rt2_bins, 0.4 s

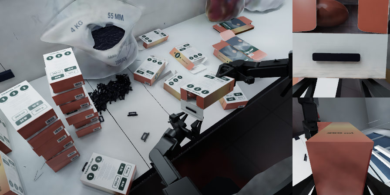R 393 -191 242, -8 99 11, 31 -8 95, 55. L 356 -35 172, 18 -95 26, -94 -10 32, 67. Camera 77 399 832, 54 -37 -75, -58 -82 -1

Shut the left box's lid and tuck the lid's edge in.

0 128 128 129 128 128 128 127 128 139 132 128 127 128 83
